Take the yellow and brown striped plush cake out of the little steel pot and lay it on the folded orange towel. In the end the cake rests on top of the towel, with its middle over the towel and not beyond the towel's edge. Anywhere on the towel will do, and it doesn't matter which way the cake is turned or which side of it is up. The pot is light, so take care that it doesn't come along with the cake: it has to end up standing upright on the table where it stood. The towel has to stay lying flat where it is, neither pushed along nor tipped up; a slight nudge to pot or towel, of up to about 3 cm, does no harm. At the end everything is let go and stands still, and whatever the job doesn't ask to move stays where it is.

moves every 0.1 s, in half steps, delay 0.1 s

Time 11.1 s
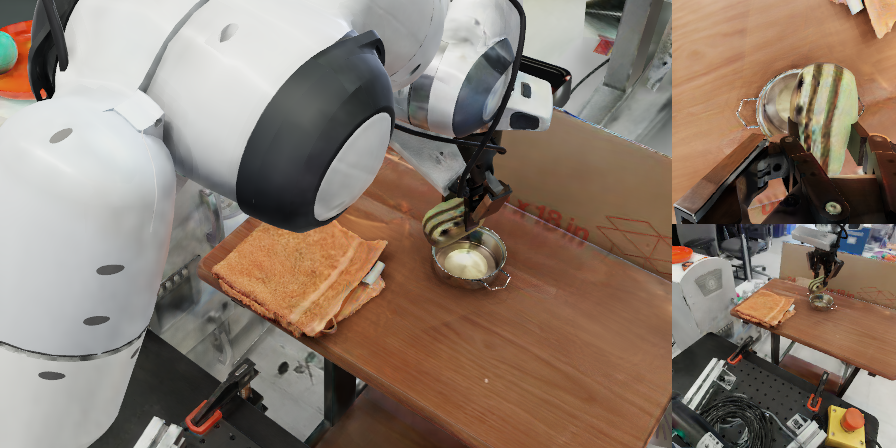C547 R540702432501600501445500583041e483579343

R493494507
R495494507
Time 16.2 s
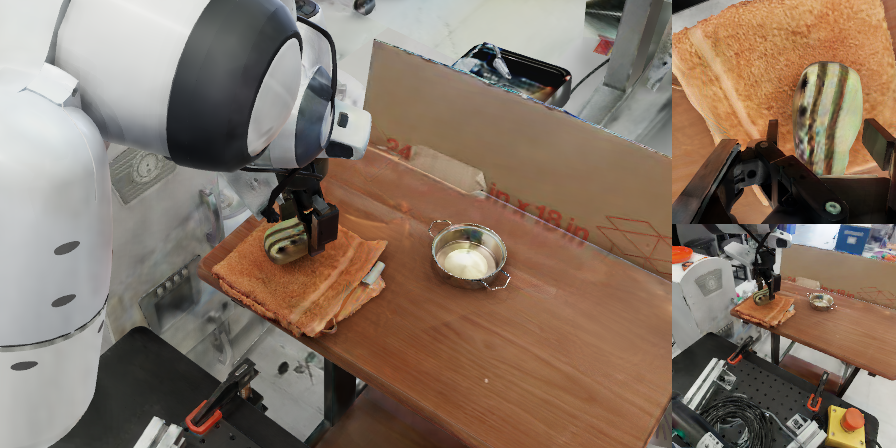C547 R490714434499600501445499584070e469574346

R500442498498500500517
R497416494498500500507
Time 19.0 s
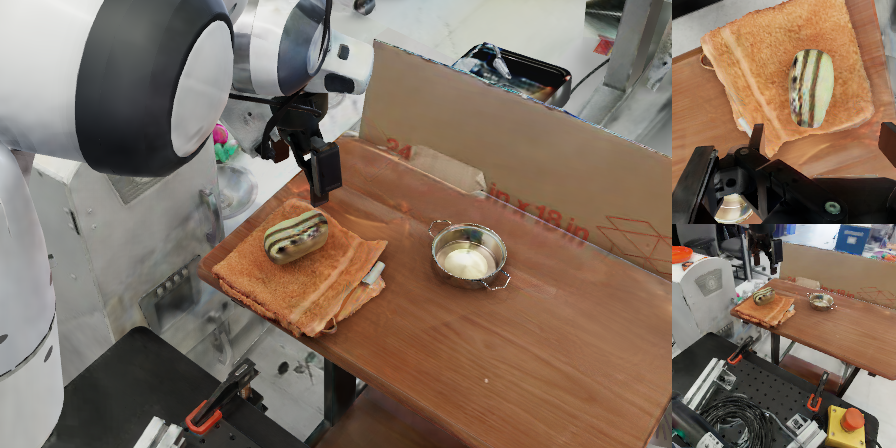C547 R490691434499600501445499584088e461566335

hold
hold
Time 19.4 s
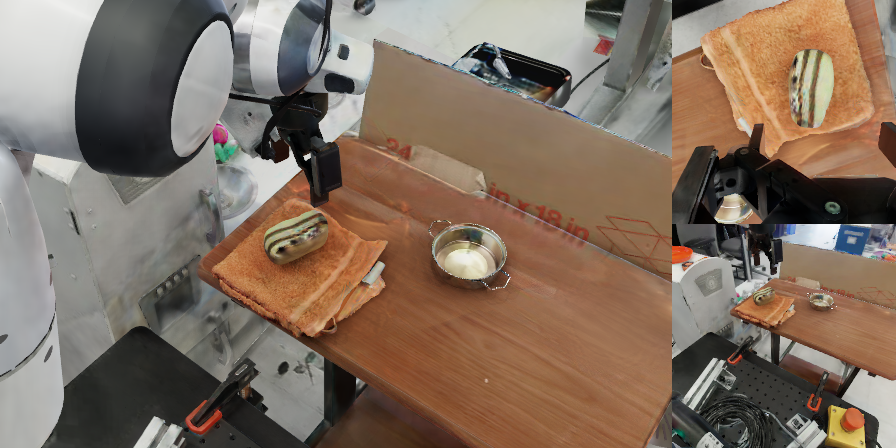C547 R490691434499600501445499584088e461566335

done
